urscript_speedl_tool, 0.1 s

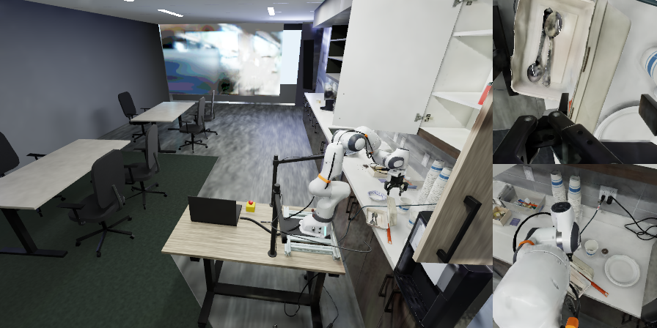R 1058 949 1368, 4 99 -11, 97 -6 -22, 72. Camera 1191, 0 46 89, 100 0 0

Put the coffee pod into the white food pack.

speedl(in_tool([-0.049, 0.123, 0.031, 0.08, 0.11, 0.20]), a=5)
rq_move(46)
